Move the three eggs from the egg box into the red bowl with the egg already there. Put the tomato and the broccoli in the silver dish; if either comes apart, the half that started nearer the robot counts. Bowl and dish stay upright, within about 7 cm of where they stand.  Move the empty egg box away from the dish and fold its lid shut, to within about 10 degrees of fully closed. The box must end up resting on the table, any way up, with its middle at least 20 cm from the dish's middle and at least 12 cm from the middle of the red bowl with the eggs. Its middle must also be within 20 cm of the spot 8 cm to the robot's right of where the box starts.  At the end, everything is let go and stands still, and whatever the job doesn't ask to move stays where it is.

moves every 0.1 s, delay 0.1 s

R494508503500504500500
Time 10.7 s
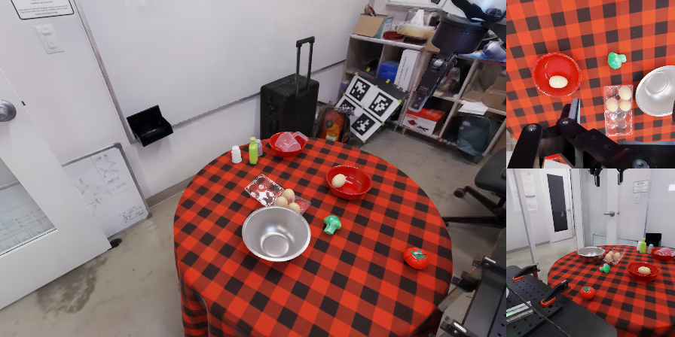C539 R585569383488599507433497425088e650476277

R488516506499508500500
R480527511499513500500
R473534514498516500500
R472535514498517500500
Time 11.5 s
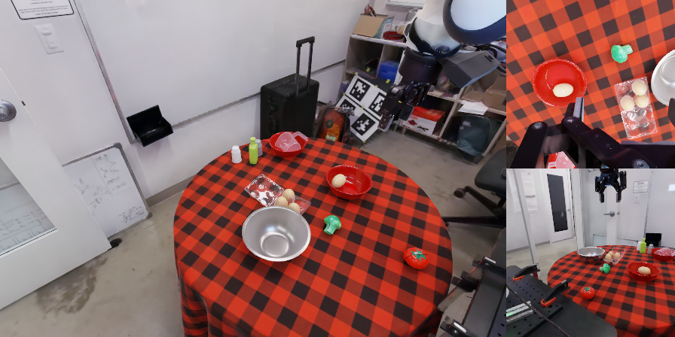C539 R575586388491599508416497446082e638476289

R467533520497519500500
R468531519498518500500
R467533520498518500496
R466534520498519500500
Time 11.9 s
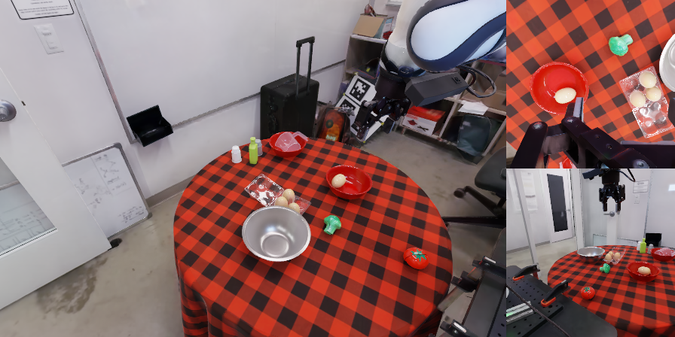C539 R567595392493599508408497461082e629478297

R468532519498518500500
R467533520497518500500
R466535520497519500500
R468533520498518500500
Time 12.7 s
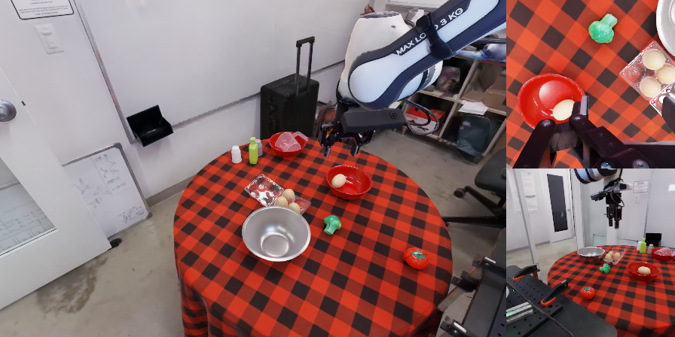C539 R552615400497600505400497495072e611488313

R466536521498519500500
R469534521498518500500
R468536521499519500500
R468537522499520500500
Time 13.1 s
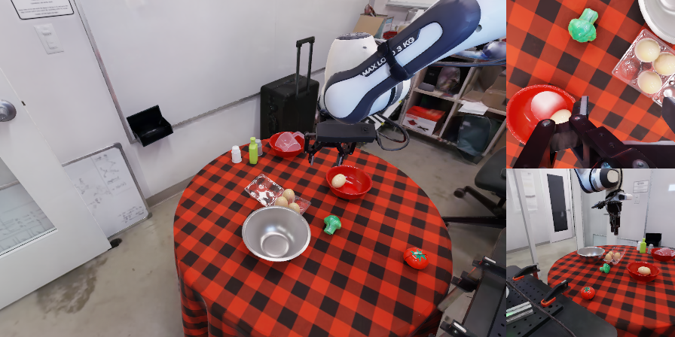C539 R544626404498600504401497512072e603496320

R470534521499518500500
R469535521499519499494
R469537522498521499494
R474530518498518499494
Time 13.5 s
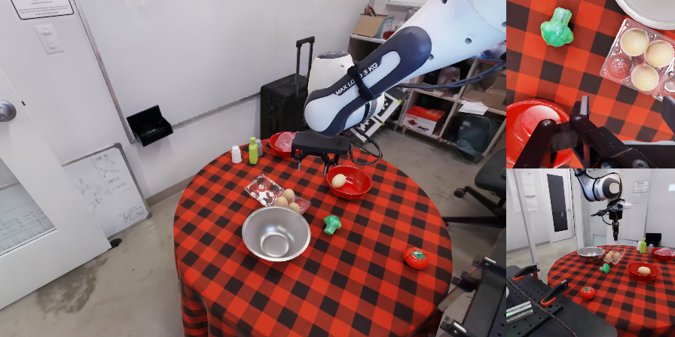C539 R538634408498600504404497528069e596505324

R474531517497519499500
R475531516497521498500
R480523513497517498500
R481523512498514498500
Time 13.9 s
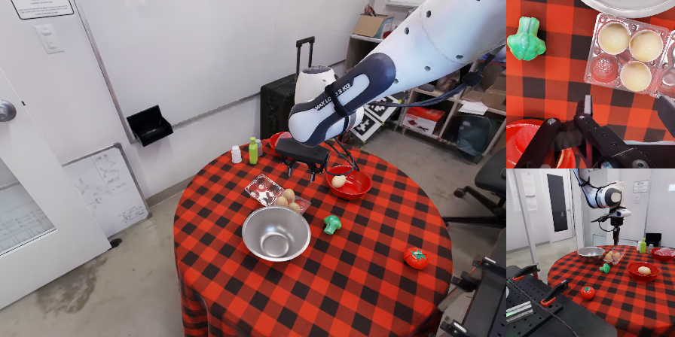C539 R531644412498600502411497546066e590514328

R483522511498511499500
R484521510498510499500
R486519509498508499500
R489513506498506499500
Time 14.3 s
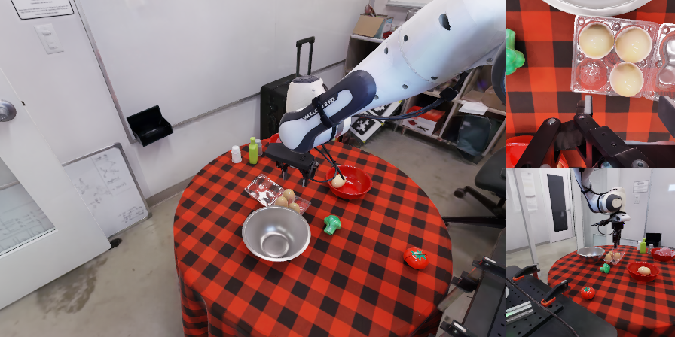C539 R527651415499600502417498555066e586523331

R491511505498505499500
R493510503498504499500
R494509503498504498500
R495510502498503498500
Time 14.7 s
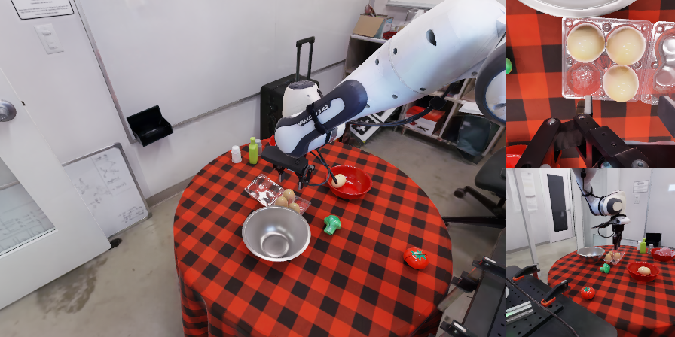C539 R525654416499600502418498558066e585527332

R495510502498503499500
R495510502498503499500
R496508501498503499500
R497505501498503499500
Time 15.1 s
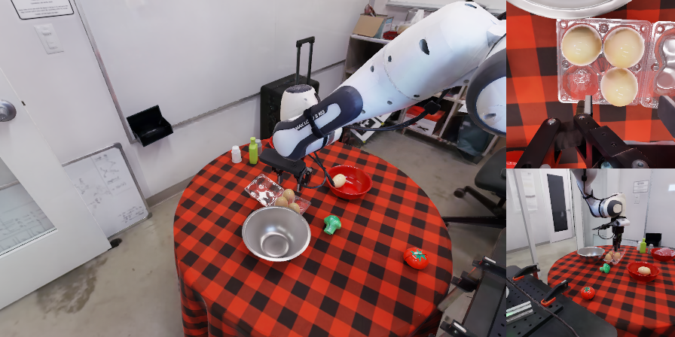C539 R524657416499600502419498558066e584530333

R497503501498503499500
R498501500498502499500
R498500500498502499500
R499500500498502499500
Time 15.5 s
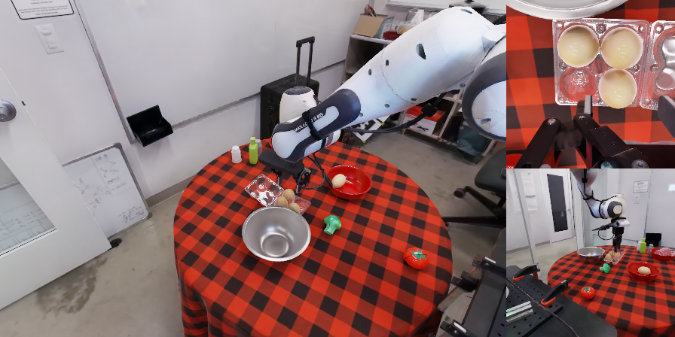C539 R524657417499600502419498559066e584531333

R499500499498502499500
hold
hold
hold
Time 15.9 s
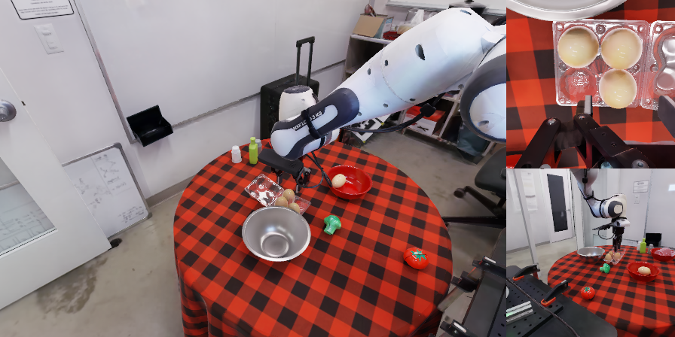C539 R524657416500600500420500560066e584531333

hold
hold
hold
hold
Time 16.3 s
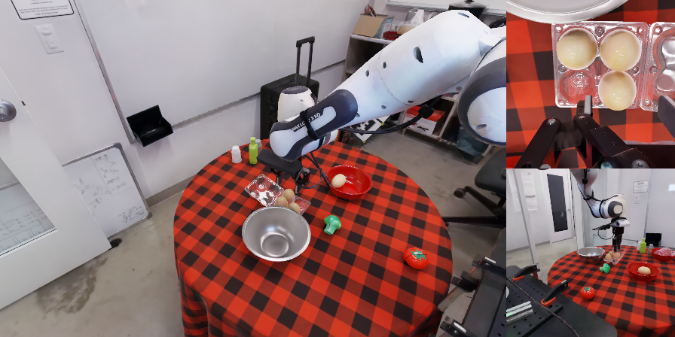C539 R523658416500600500420500560066e583533333

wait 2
R499511503
R497523506
R497530506
R498534506
R499528504
R499520503
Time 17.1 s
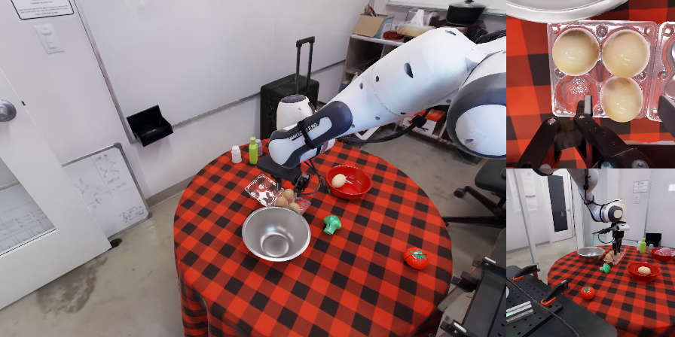C539 R524665416501600499420502560066e582538334

R498510504
R497503505
R497500505
R497500505
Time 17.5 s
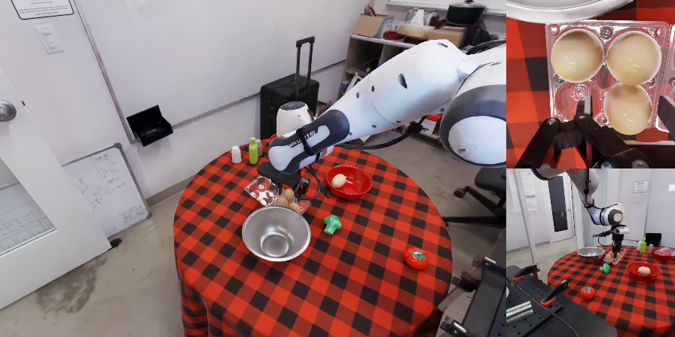C539 R524668416502600499420502560066e582541334

R498501504501500502491
R498502501500500501491
R498502499500500501492
R498502499
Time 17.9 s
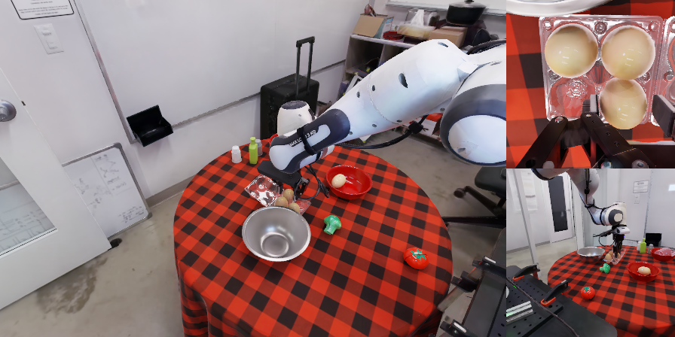C539 R524668417500600500421500561057e582541335

hold
hold
hold
hold
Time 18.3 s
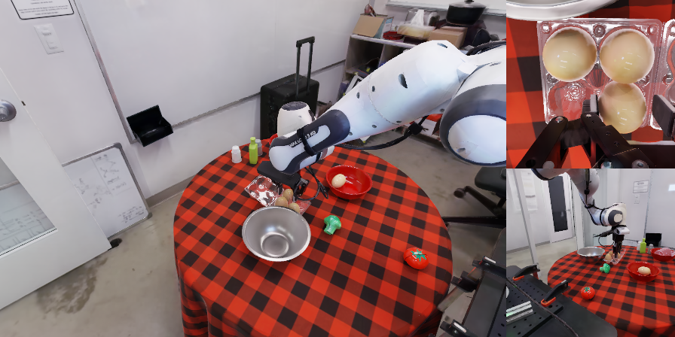C539 R523669417500600500421500561057e582541335

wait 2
R501499500500499500460
R501499500500499500460
R501499500500499500460
R501499500500499500460
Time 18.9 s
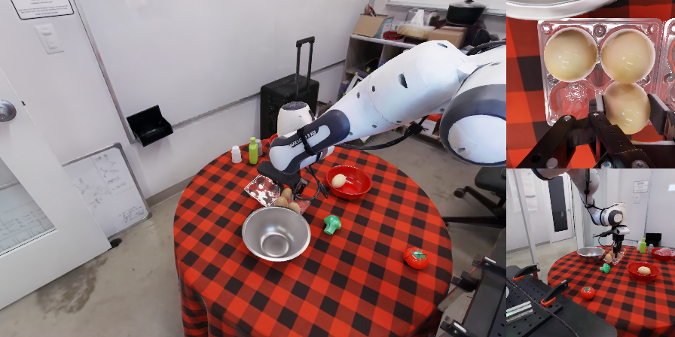C539 R523669417500600500421500561045e582541335

R501499500500499500460
R501499500500499500460
hold
hold
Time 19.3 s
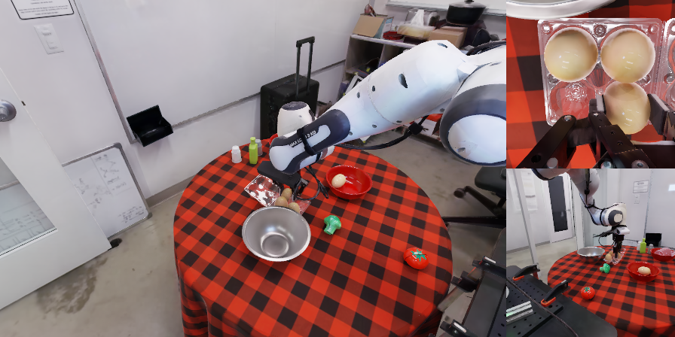C539 R523669417500600500420500560045e582541335

hold
hold
R502493498
R503487496
R504476497
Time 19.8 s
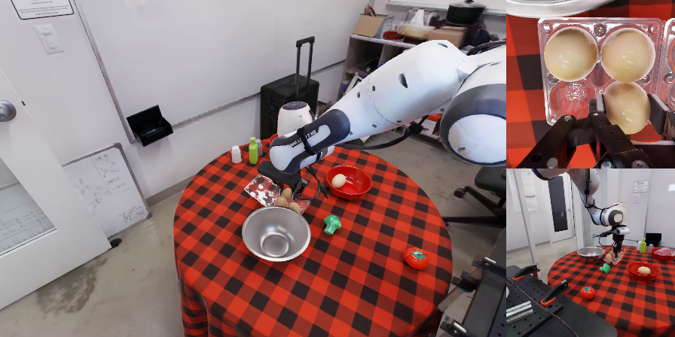C539 R523668418499600500420499560045e583540335

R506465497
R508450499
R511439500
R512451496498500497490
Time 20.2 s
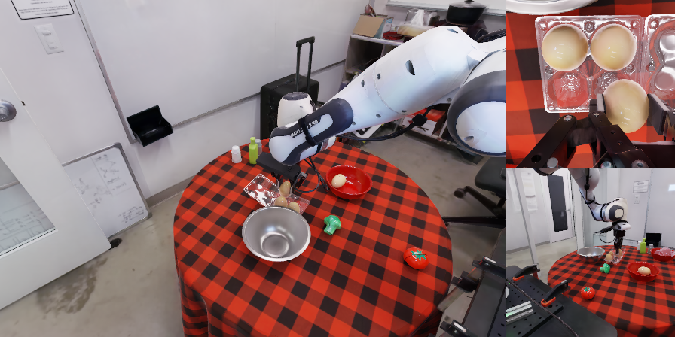C539 R521658420497600502420496560036e584535334

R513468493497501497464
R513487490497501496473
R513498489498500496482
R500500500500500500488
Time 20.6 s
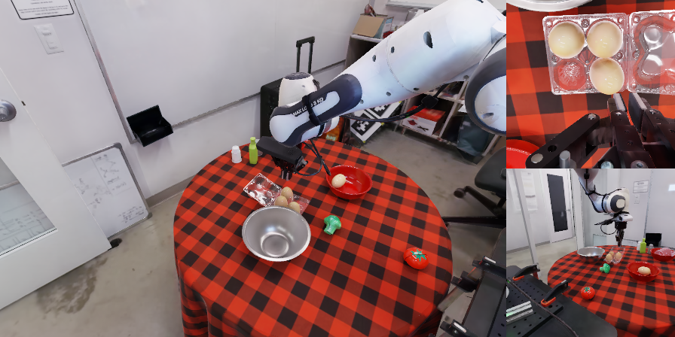C539 R522650421497600501420497560007e585529333

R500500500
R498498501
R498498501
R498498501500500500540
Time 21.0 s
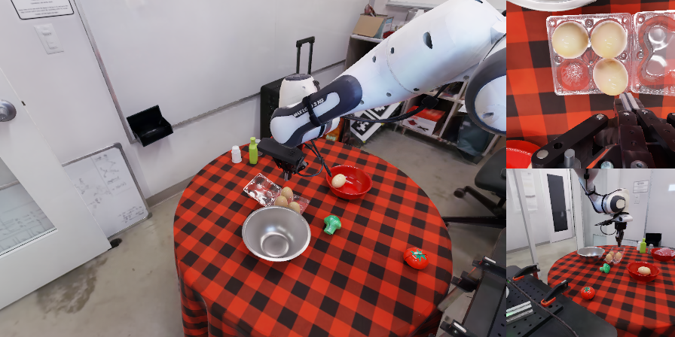C539 R523650420498600501420498560000e585529333

R498498501500500500540
R498498501500500500540
R498498501500500500540
R499499501500500500540
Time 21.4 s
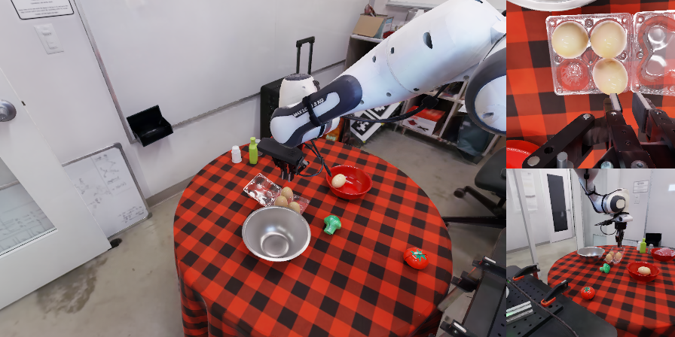C539 R522650420497600501420497560023e585529333

R499499500500500500534
R500500500500500500526
R500500500500500500517
R500500500500501500509
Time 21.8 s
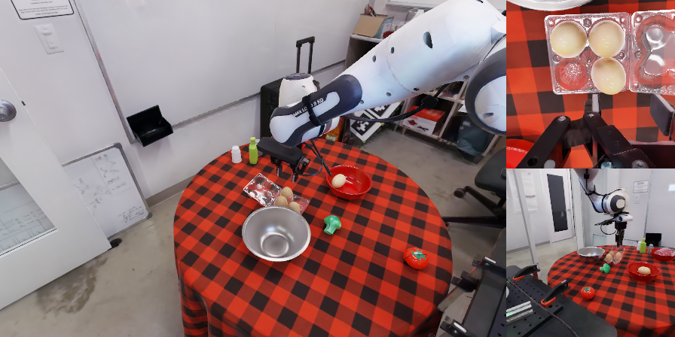C539 R522650421497600501420497560061e585529333

hold
hold
hold
hold
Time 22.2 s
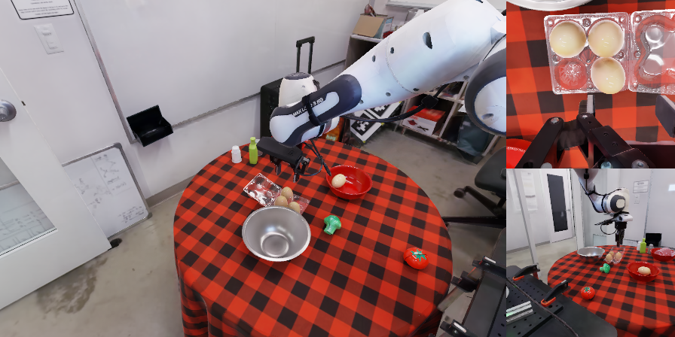C539 R522650421497600501420497560062e585530333

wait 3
R499512500499496498500
R497523500499492497500
R497535501499493497500
R497543503500495498500
R497544504500497499500
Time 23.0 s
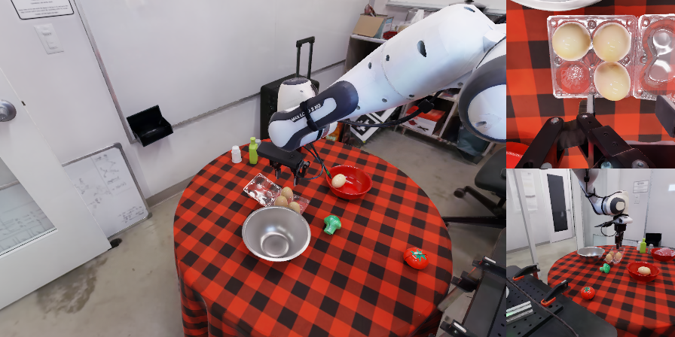C539 R522656419499600500418500557062e584534334

R496541506
R495531507
R496523506
R496514506
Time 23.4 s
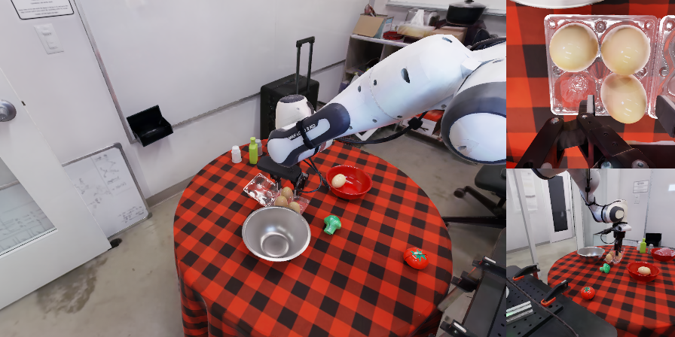C539 R523666418502600499417502556062e582540335

R495507506
R495504506
R495503506
R495503506501499502495
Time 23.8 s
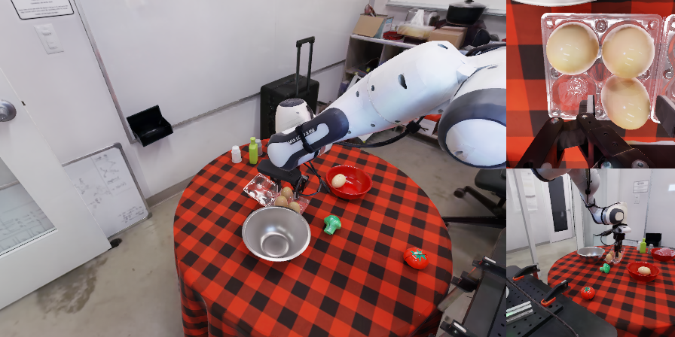C539 R523667419502600500417502555062e582542335

R496503506501499502495
R496504505500499502495
R497504503
R499502502
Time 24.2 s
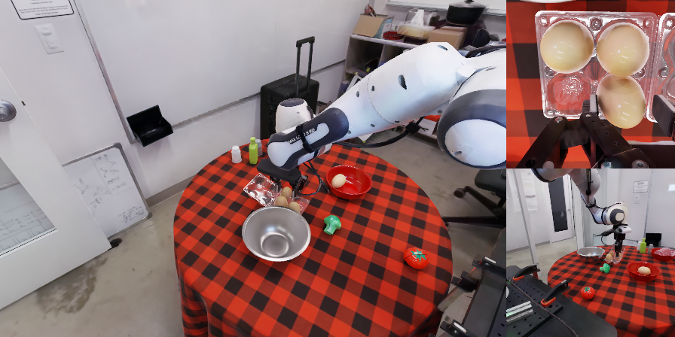C539 R522668420500600500417500555057e583543336

hold
hold
hold
hold
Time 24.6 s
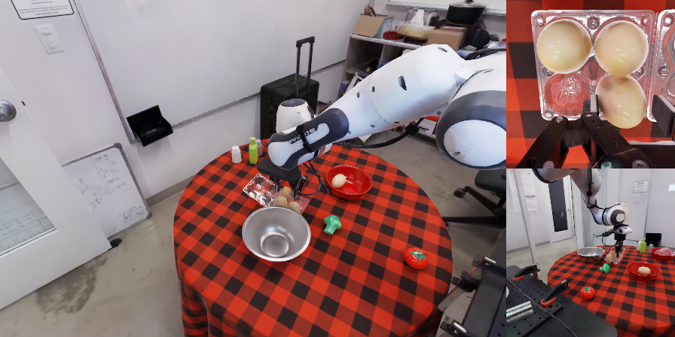C539 R522668420499600500416499555056e583544337

hold
R501500499501500499460
R501500499500500499460
R501500499500500499460
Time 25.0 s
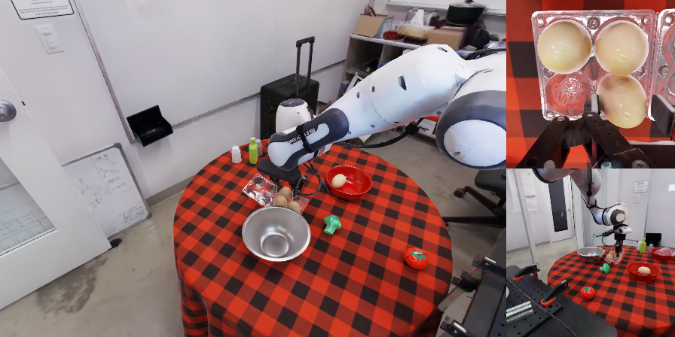C539 R522668420499600500416499554046e583544337

R501500499500500499460
R501500499500501500460
R501500499500501500460
hold
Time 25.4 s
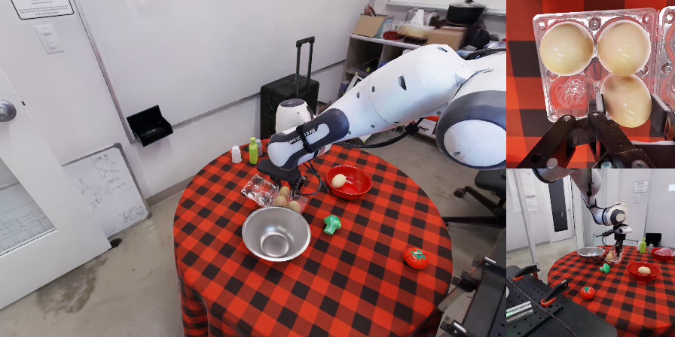C539 R522668420499600500416500554046e583544336

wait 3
R502494497
R503488495
R504476497
R505464498
R506448501
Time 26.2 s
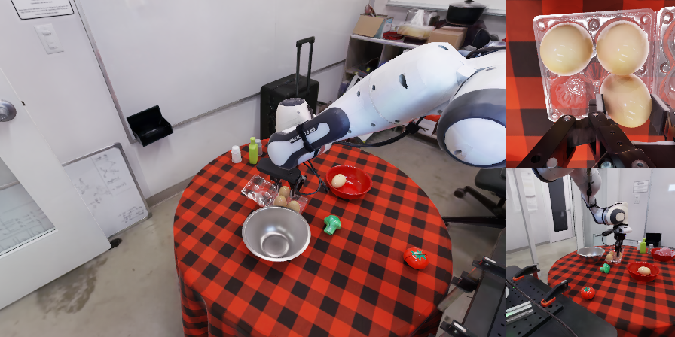C539 R521666421499600500416499555046e583542336

R508436502
R510448499
R511465495498499497490
R511483492498499497490
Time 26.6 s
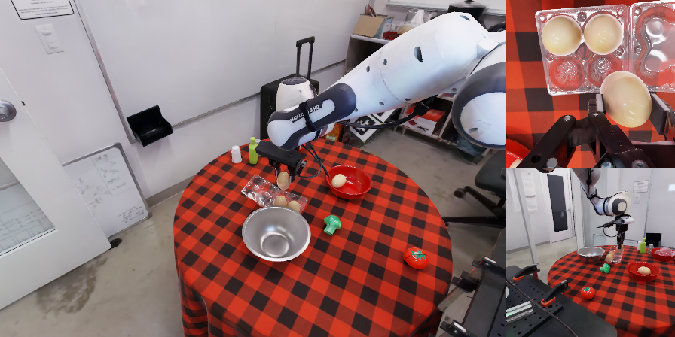C539 R521651424497600502417497556046e585534335

R510494491498499497490
R510498492498499497490
R508496494
R507494496
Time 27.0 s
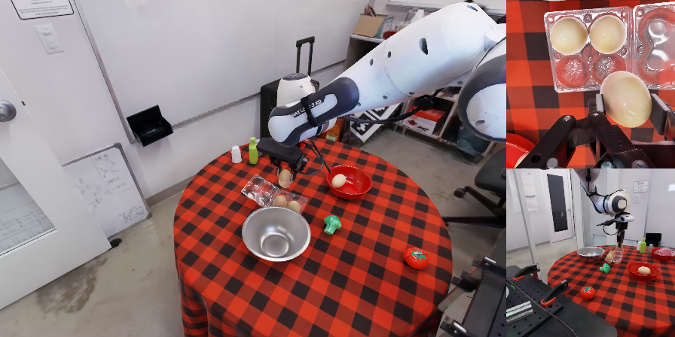C539 R522651422499600500417499555046e585532334

R504493497
R502495498
R501497499
hold
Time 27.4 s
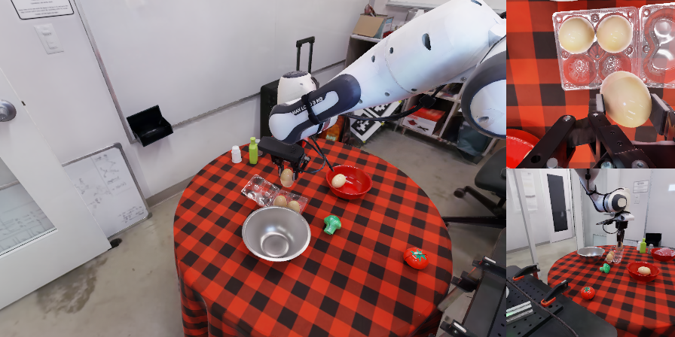C539 R523649421500600500417500555046e585531334

hold
R499502501
R499502501
R499502501
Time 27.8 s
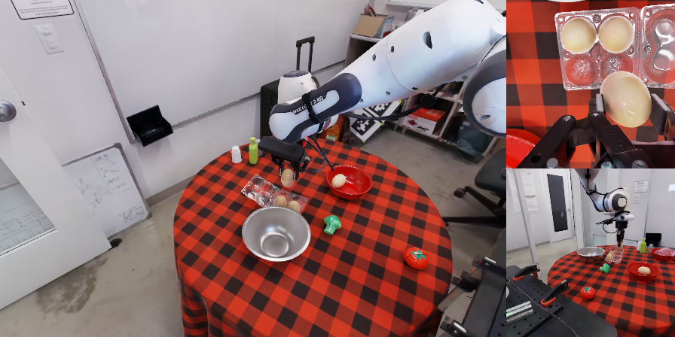C539 R524649421500600499417500555046e585530334

R499502501
R499501501
R499501501
R499501501
R499501501
R499501501
R499501501
R499501501
R499501501
R499501501
R508498502501499501490
R518494502501497501490
R532493502501492501490
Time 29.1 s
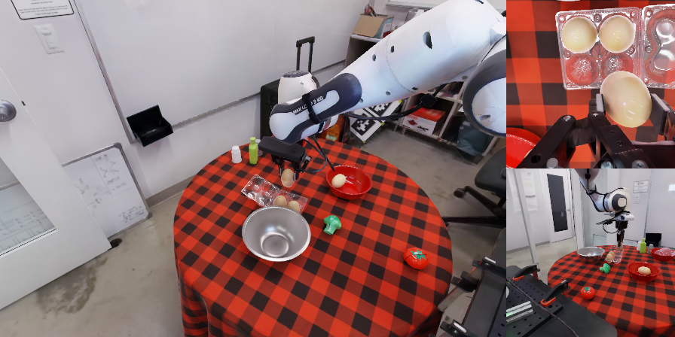C539 R525649422500600500416500554046e586529334

R543490501500488501490
R538489499500489501490
R541489497499488501490
R542489494499486501490
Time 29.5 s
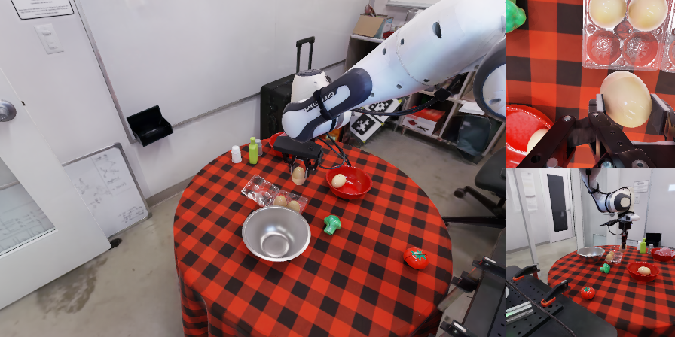C539 R535649424501600500411500545046e589526335

R544491493500484501490
R546491493500484501490
R548491492500485502490
R548491492499485502490
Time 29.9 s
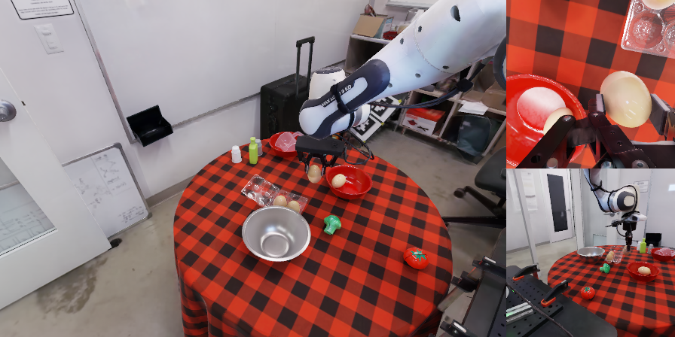C539 R550649425502600501404501529046e594519336

R535491492499489502490
R534493492500488502490
R535496493500486502490
R540498494500484502490
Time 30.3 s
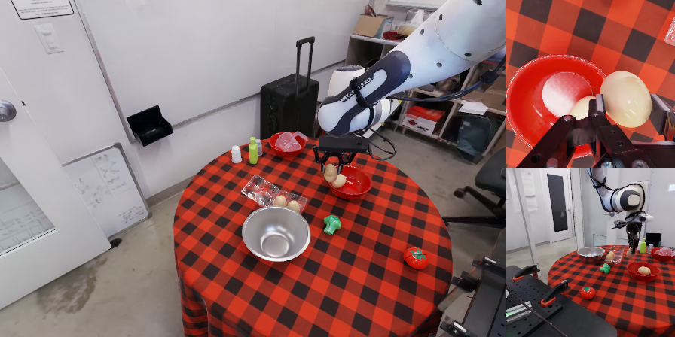C539 R562649425501600500401501517046e600515337

R543504495500482502490
R544508496501481502490
R534508496501483502490
R525515496501486502490
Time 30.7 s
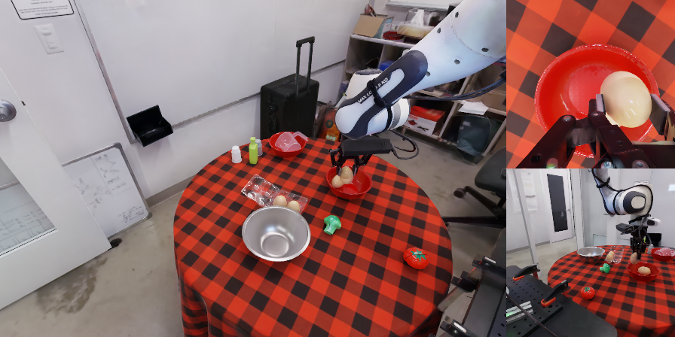C539 R576653425501600500400501499046e605513339

R517518496501488502490
R512521497501490502490
R509522500501492502490
R507521502501494501490
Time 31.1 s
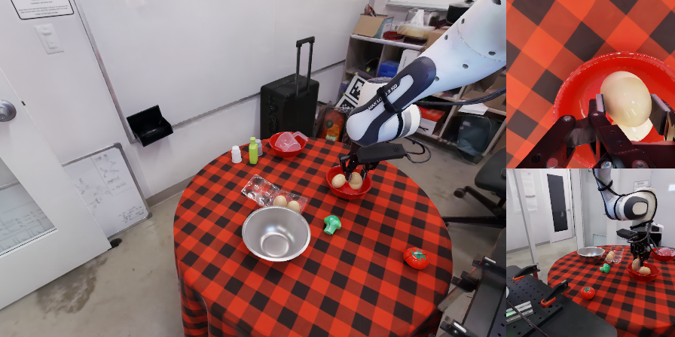C539 R582658423501600499401501488046e608514342

R503518503501496501490
R500515504501497501490
R497512505
R496511506
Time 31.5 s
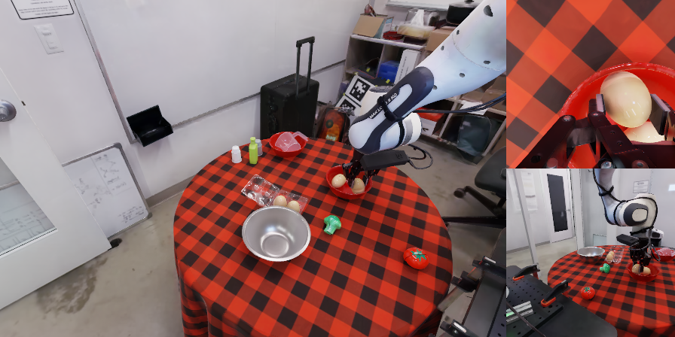C539 R584663423501600499401501485046e609517343

R496510507
R496511508
R496511508
R496508508
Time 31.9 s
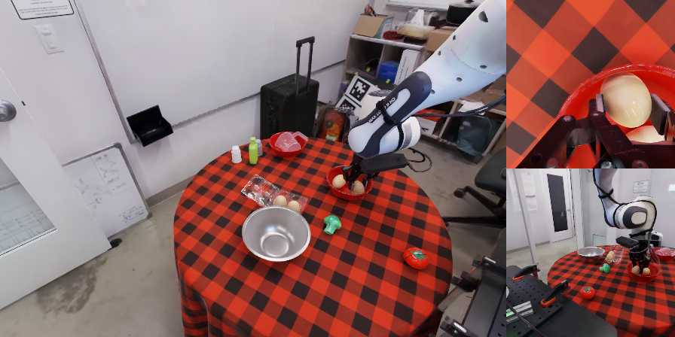C539 R584666422501600499401501485046e608518344

R496506508
R495504508
R495502507
R495502507501500502514
